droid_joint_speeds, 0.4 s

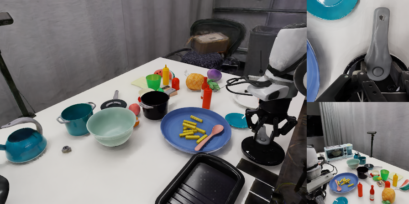R joints -3 0 0 -164 2 163 -112, 355 -16 45, -1 0 -100, -95 -30 1, 42. Camera 295 572 492, 57 -63 -53, -76 -65 -4

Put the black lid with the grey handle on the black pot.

[0.00, 0.09, 0.03, 0.38, 0.01, -0.29, 0.14, 0.98]
